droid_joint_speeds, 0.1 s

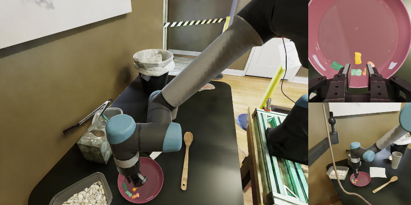R joints -158 -51 99 -138 -90 123, 537 358 75, 0 0 -100, -98 20 0, 22. Camera 346 562 637, 33 -73 -60, -92 -39 -3

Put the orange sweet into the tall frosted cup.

[0.00, 0.00, 0.00, 0.00, 0.00, 0.00, 0.74]
